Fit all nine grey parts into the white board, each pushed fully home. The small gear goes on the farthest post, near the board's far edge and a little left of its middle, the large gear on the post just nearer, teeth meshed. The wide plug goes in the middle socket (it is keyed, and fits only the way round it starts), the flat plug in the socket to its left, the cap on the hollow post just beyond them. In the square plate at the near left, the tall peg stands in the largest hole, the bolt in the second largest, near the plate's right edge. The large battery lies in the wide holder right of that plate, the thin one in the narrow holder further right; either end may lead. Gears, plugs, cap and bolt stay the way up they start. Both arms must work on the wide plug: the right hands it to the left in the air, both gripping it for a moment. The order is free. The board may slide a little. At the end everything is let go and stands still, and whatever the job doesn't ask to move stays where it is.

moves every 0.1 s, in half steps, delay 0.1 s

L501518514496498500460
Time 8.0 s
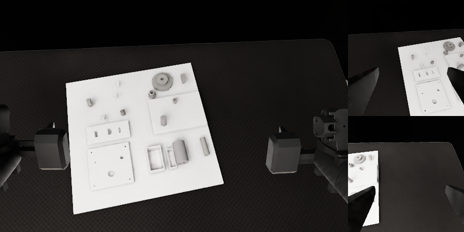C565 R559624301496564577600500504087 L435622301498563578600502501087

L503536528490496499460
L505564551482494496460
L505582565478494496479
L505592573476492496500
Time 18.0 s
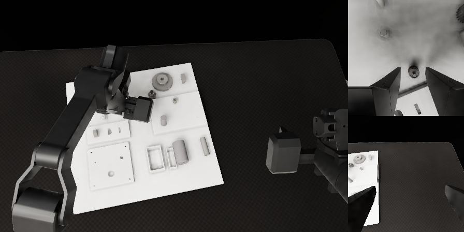C565 R559624301496564577600500504086 L464691341505597524598501478031

L500504498500498500469
L500500498500500500484
L498500500500500500491
L498500500500500500491
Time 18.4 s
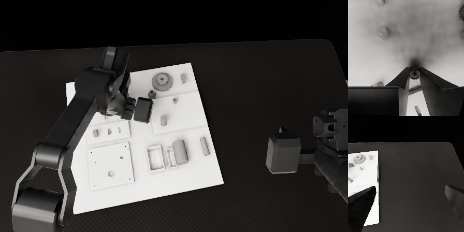C565 R559624301496564577600500504086 L464692341505597524598500479010

L500502500500500500491
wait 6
L490480495500498500491
L481458492500496500491
L451462485500490500491
L428478478500486500491
L438496481500488500491
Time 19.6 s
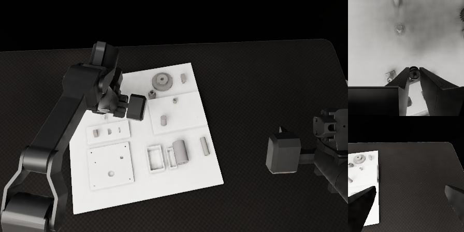C565 R559624301496564577600500504086 L458685339504597524599500483010

L461504488500492500491
L486502497
L494502499
hold
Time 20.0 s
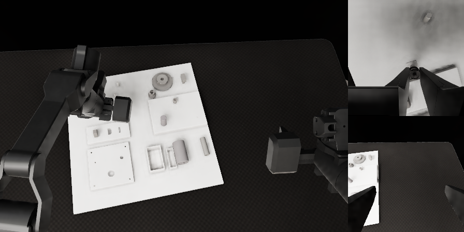C565 R559624301496564577600500504086 L450685337502597524599501488010

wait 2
L500504502
L502510502
L500512500
L500512500
L500508500
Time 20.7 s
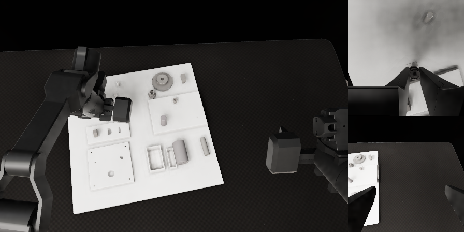C565 R559624301496564577600500504086 L451687337502597525599501488010

L500508500
L500506500
L500504498
hold
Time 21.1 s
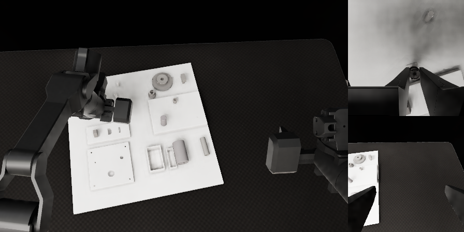C565 R559624301496564577600500504086 L451688337502597525599501488010

hold
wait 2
L498506500
L500512500
L500508500
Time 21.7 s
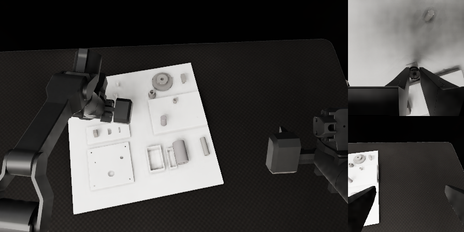C565 R559624301496564577600500504086 L451689337502597525599501488010

L500504500
hold
L500504500
hold
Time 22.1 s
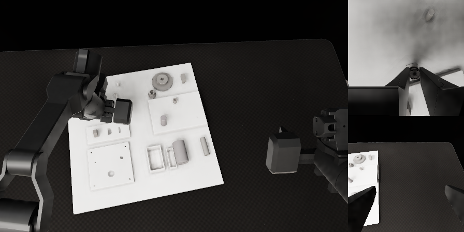C565 R559624301496564577600500504086 L451689337502597525599501488010

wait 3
L500500500498500500516
L500498500498500500516
L498496500500500500515
L500494500
L500478500
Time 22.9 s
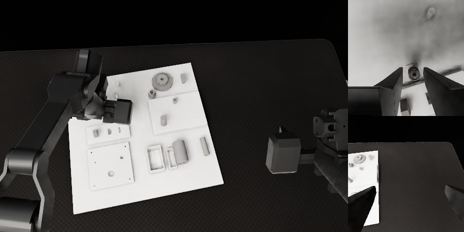C565 R559624301496564577600500504086 L451689337502597524599500488025

L498464500
L519450512506504499500
L540446522512508497500
L570466539521512496500
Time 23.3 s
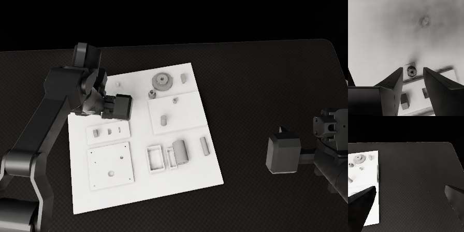C565 R559624301496564577600500504086 L453683339503597526599500487025

L589492551525516495500
L599506556529518493509
L597508556527516493509
L581506549523514494500
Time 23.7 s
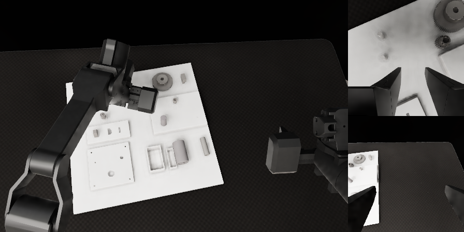C565 R559624301496564577600500504086 L470682349510590541597500476033

L572502542521512496500
L549500529514508497500
L532498519510506499500
L513496509
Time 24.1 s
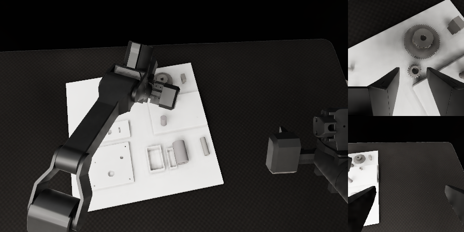C565 R559624301496564577600500504086 L484684356516585551595500469034

L504496504
L500496500
L498496500
L498494500
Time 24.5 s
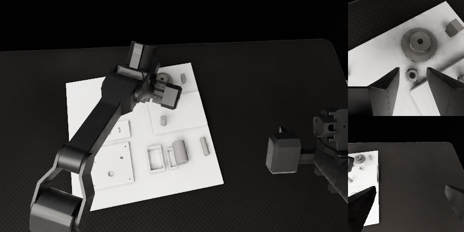C565 R559624301496564577600500504086 L485684357517584552595501468034

L498492502
L502496500
hold
hold
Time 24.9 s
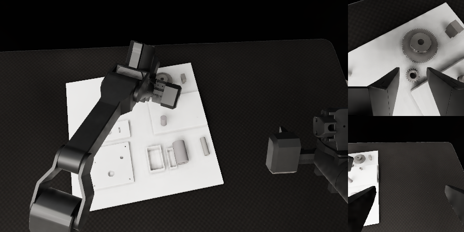C565 R559624301496564577600500504086 L484684357517584552595501468034

hold
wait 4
L500514500
L500528500
L500528500
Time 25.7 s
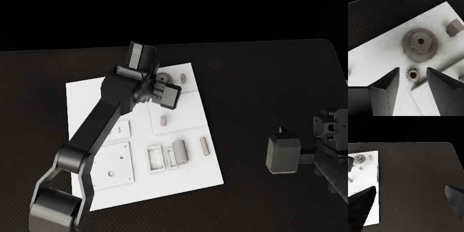C565 R559624301496564577600500504086 L484685357517584552595501468034

L500520500
L500510500500500500472
L500504500500500498472
L500500500500500500486
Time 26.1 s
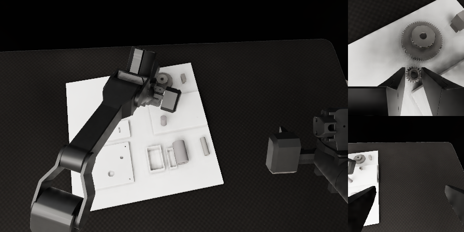C565 R559624301496564577600500504086 L484689357517584552595501468016

L500502500498500500495
L500500500500500500495
L502500500500500500495
hold
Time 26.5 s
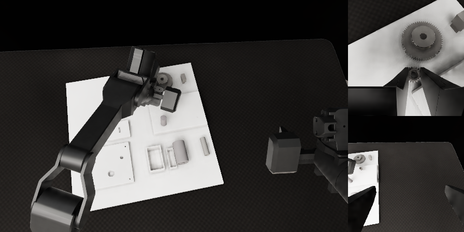C565 R559624301496564577600500504086 L484689357517584552595501468012

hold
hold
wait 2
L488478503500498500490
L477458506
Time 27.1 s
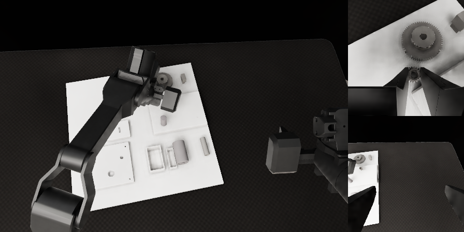C565 R559624301496564577600500504086 L484688357517584552595501468012

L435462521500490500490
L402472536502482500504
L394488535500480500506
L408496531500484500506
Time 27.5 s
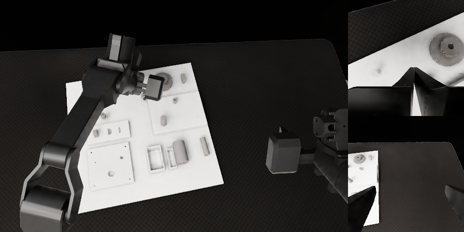C565 R559624301496564577600500504086 L470682362512584553597501476003

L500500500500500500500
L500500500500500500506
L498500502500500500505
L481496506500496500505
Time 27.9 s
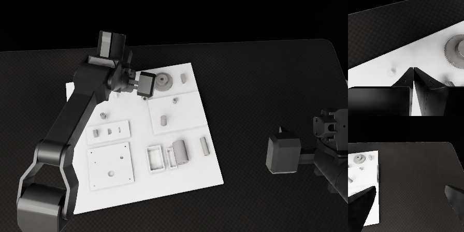C565 R559624301496564577600500504086 L465682363511584553598501479001

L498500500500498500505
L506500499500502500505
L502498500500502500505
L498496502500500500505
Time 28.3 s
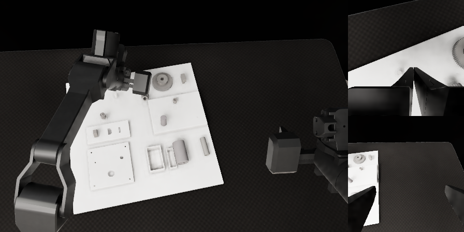C565 R559624301496564577600500504086 L463682364509584553598501480001

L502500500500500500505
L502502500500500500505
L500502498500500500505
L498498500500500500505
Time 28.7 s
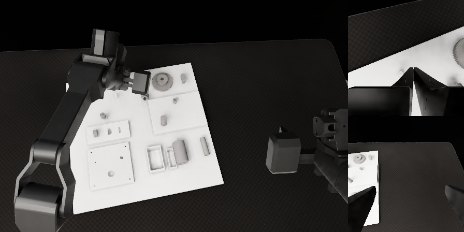C565 R559624301496564577600500504086 L463682364510584553598501480001

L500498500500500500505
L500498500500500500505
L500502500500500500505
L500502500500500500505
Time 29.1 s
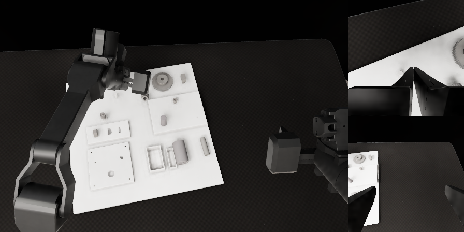C565 R559624301496564577600500504086 L463682364510584553598501480001

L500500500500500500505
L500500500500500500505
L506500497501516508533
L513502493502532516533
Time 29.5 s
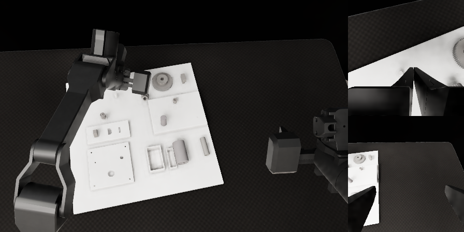C565 R559624301496564577600500504086 L463682364510584553598502479008

L517502490505560531519
L522502484508580541500
L524500480511596549500
L526502481513602550500
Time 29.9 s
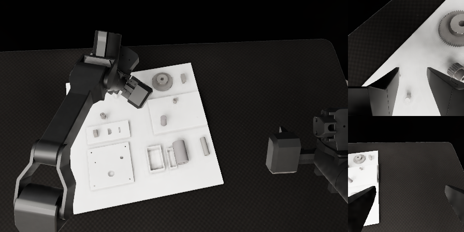C565 R559624301496564577600500504086 L467682362515585551576523440034

L528500481517606550500
L528502479519606548500
L527502477521604548500
L529500477523606547500
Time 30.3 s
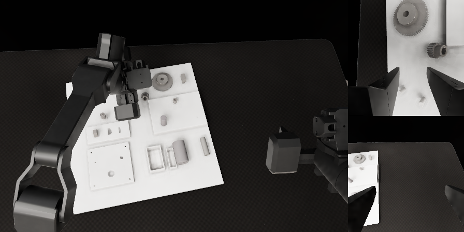C565 R559624301496564577600500504086 L472682358523586546506546411034

L526498479524600543500
L522498480524594539500
L520498484521578530500
L516500486518564524500
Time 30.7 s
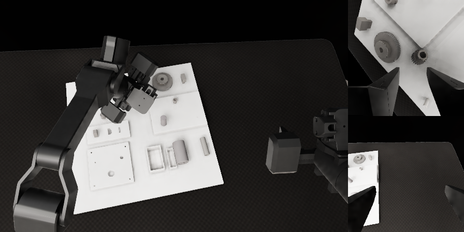C565 R559624301496564577600500504086 L478682354530586541438550440034

L511498491512542515500
L505500494509528511500
L502498498504512504500
hold
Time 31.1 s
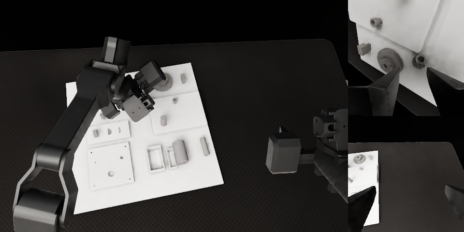C565 R559624301496564577600500504086 L480682352533586538420547464034

hold
hold
hold
L502514498498502500500
L503530494
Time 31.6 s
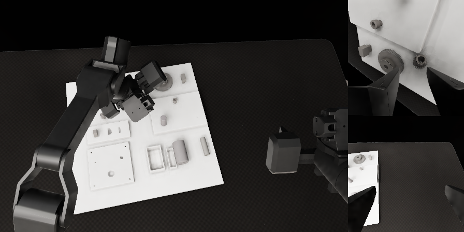C565 R559624301496564577600500504086 L480682352533586538419547464034

L502536496
L500532498
L500518500
L498514500
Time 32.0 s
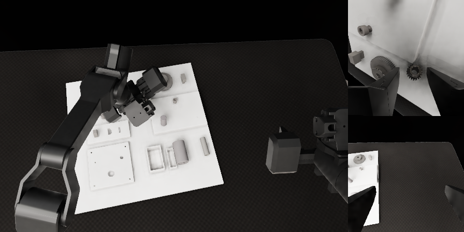C565 R559624301496564577600500504086 L480688351534587537419547464034

L498506502500500500472
L500504500500500500472
L500500500500500500487
L500500500500500500495
